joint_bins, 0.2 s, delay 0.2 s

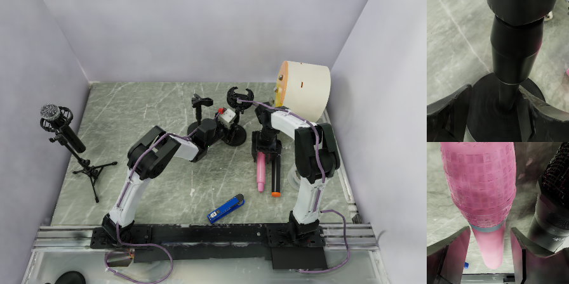R joints 14 112 75 -54 0 21, 302 -215 26, -2 1 -100, -13 -99 -1, 50. L joints -42 132 72 50 5 1, 445 -102 55, 68 -71 -18, -72 -70 0, 52. Camera -183 7 961, 52 -2 -86, -1 -100 2

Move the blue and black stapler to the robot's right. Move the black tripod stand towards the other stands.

133 119 136 110 129 123 149 129 109 98 137 127 129 155
